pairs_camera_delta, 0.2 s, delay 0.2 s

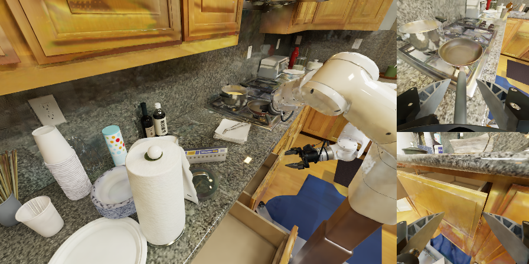R 505 162 976, -91 22 35, 16 -58 80, 78. L 417 -114 974, 16 9 98, 98 12 -17, 55. Camera 580, 0 -82 -57

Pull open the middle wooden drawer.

R: position x=+55 y=+33 z=-57 rotation rx=-2.0 ry=+0.7 rz=-4.1 grip=-1 | L: position x=-35 y=+0 z=-76 rotation rx=-10.6 ry=+6.3 rz=+11.0 grip=+13
